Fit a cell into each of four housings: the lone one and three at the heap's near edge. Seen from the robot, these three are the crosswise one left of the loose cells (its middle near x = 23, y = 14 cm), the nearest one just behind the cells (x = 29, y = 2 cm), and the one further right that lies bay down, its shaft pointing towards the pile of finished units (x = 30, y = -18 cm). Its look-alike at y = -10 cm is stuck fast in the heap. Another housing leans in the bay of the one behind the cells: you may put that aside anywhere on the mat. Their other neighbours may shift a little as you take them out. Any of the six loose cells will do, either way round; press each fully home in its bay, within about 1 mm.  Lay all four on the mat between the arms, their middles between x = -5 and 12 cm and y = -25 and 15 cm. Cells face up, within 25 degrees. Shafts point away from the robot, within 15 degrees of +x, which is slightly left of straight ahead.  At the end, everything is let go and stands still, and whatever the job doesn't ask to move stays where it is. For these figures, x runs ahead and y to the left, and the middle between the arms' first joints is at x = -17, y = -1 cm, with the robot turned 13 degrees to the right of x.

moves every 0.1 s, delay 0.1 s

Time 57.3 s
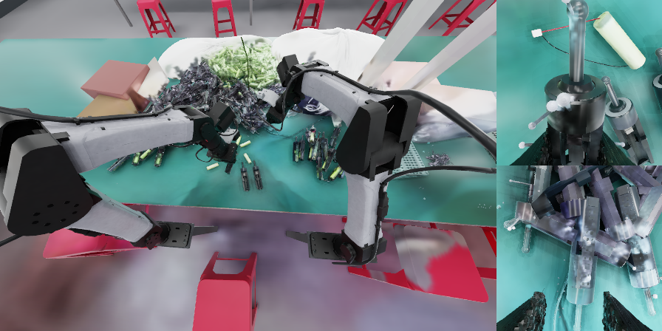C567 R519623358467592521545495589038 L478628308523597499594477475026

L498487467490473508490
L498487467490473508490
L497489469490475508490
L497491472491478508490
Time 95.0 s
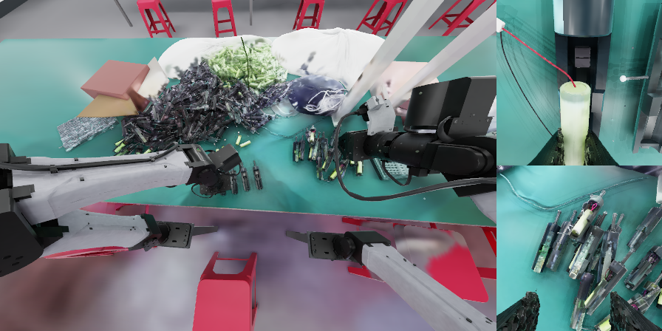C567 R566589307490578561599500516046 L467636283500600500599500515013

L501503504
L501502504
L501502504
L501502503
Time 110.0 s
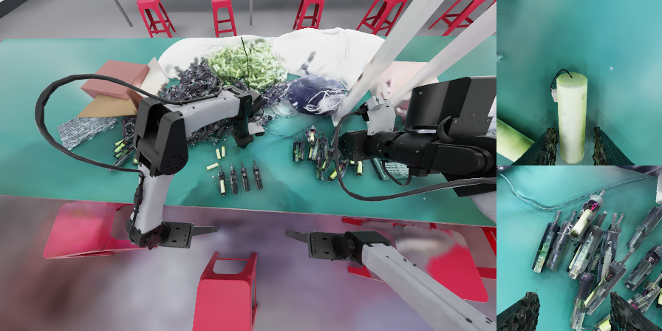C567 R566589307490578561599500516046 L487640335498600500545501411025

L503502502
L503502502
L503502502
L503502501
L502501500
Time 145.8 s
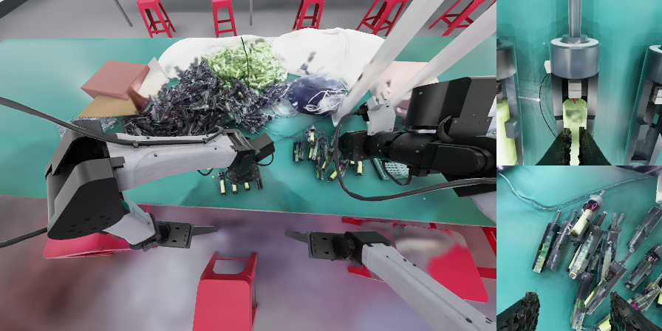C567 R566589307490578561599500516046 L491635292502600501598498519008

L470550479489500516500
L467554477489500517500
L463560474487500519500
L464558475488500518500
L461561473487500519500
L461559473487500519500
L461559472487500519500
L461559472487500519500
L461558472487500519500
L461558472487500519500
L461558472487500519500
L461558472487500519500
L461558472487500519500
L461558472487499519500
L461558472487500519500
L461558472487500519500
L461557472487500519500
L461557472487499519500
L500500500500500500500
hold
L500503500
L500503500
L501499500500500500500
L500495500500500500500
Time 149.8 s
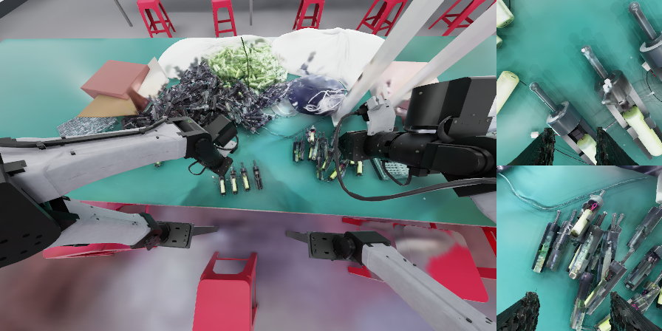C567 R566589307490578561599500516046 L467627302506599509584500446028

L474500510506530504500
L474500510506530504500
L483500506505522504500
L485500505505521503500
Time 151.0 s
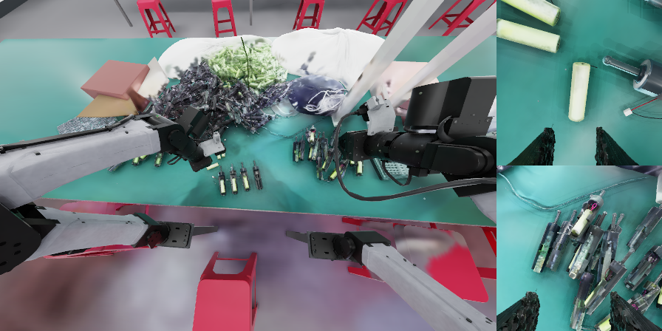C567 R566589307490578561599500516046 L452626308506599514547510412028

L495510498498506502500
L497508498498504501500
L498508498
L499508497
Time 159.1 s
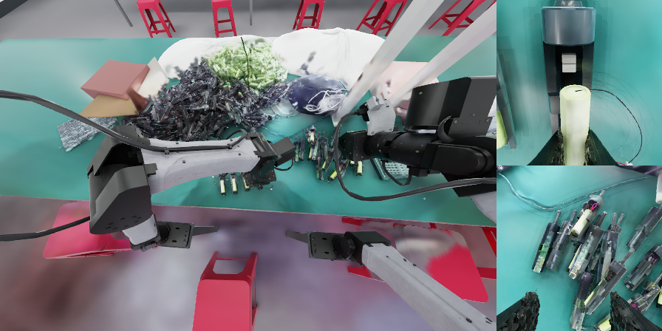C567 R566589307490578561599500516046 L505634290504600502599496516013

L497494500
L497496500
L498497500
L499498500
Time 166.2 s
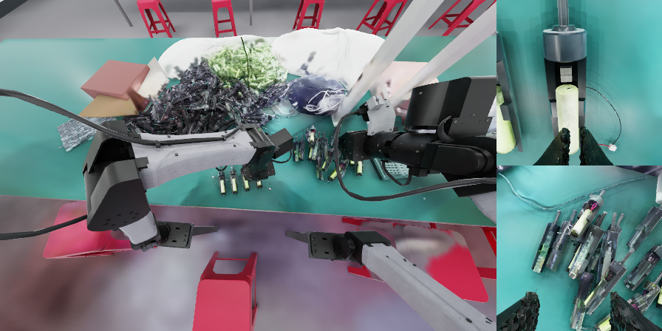C567 R566589307490578561599500516046 L504631294505600503599494516009

L496517501497500504500
L496518501497500505500
L497516501498500504500
L495517500498500505500
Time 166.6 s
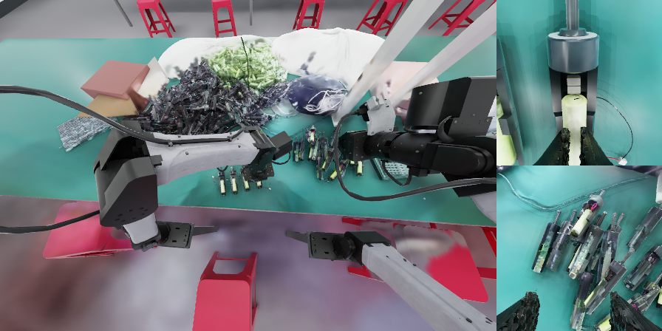C567 R566589307490578561599500516046 L503635294502600501599498516009

L492520498497500506500
L484532493495500509500
L476543488493500512500
L469554483491500516500
L463563480489499519500
L464560481489499518500
L462562479489499519500
L462561479489499518500
L462560479489499518500
L462560479489499518500
L462560479489500519500
L462560479490500519500
L462559479490500518500
L462559479489500518500
L462559479489500519500
L462559479489500519500
L462559479490500518500
L462559479490500519500
L462559479490500519500
L462559479489500519500
L500500500500500500500
hold
L500503500
L499504499
L499499499499500501500
L499495500500500500500
L495482498503500500540
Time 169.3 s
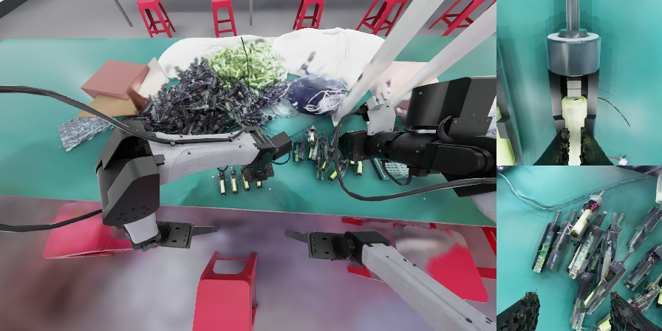C567 R566589307490578561599500516046 L503636294502600500599498517010

L490469497507500499540
L478454493513500502532
L468438490519500504511
L462431489523500506506
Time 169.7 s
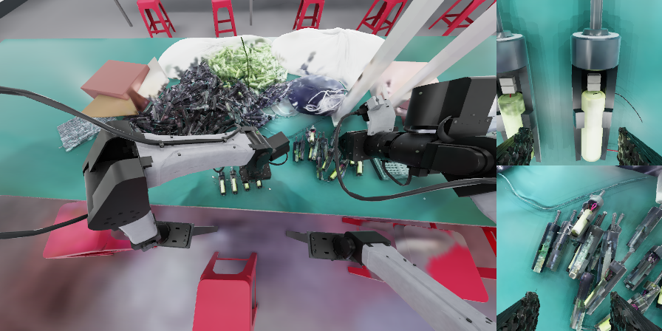C567 R566589307490578561599500516046 L498629293501600507599498516059

L458434485525500509500
L460450488521499510500
L464462492517498510500
L474476498511497507500
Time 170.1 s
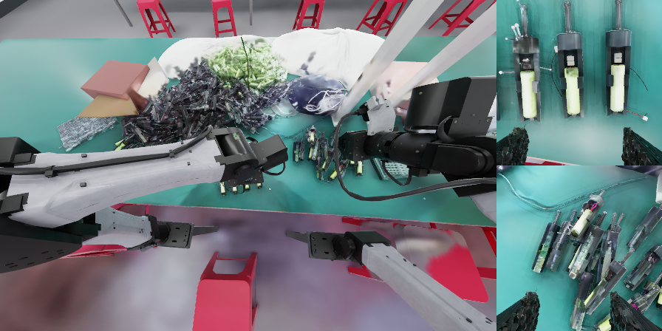C567 R566589307490578561599500516046 L490614289497597525599500514059

L482483500508497505500
L488486499506498503500
L491486498505499501500
L492486498504499501500
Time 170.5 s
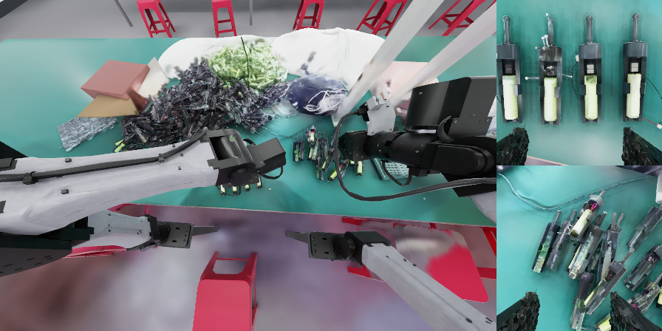C567 R566589307490578561599500516046 L488613290493596528599503516059

L492486497504499500500
L494487498504500500500
L496491499
L498497500
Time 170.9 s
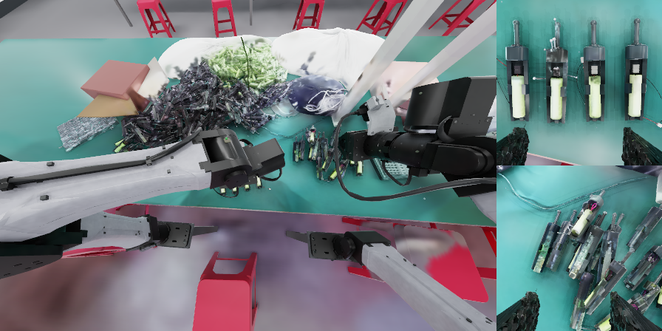C567 R566589307490578561599500516046 L486610289493595531599502516059

hold
hold
L501502500
hold
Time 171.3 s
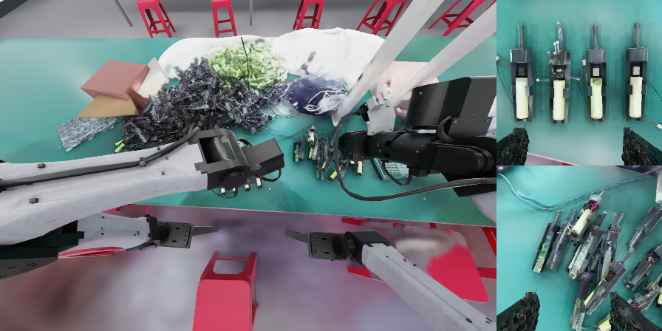C567 R566589307490578561599500516046 L485609289492594533599503516059

hold
hold
hold
hold
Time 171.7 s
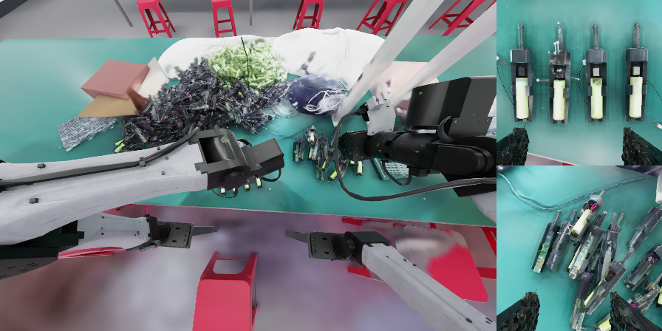C567 R566589307490578561599500516046 L485609289492594533599503516059

hold
hold
hold
hold
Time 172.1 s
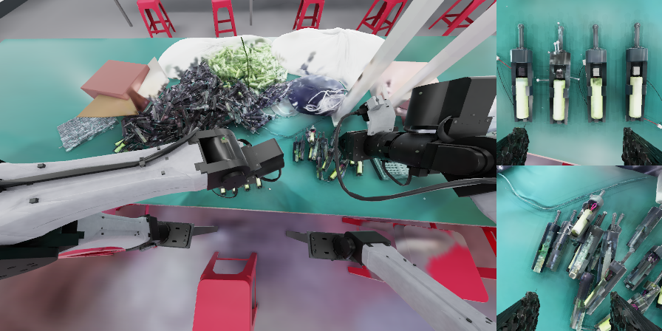C567 R566589307490578561599500516046 L485609289492594533599503516059

hold
hold
hold
hold
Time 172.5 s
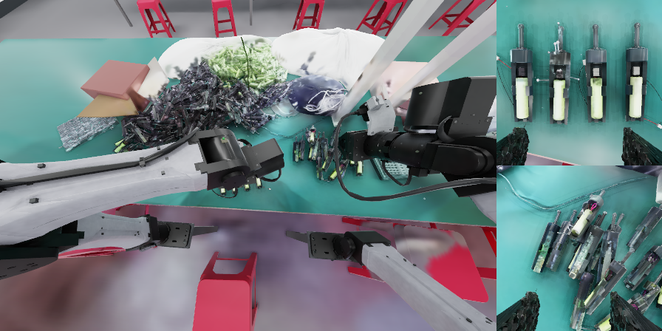C567 R566589307490578561599500516046 L485609289492594533599503516059

done
